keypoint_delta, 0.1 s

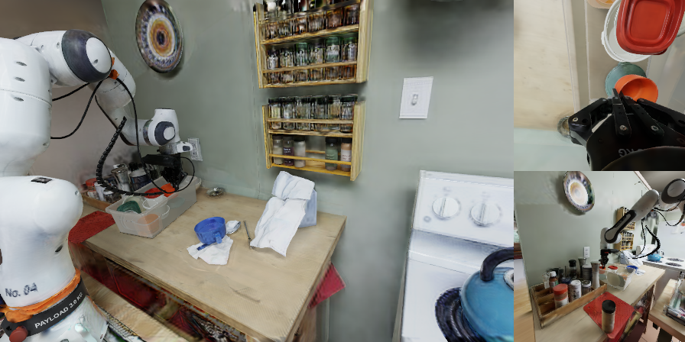R -391 435 1000, -8 100 2, -93 -8 36, 4. Camera 519, -3 35 93, 100 8 0

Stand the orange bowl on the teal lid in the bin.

R496506509493500503501500500
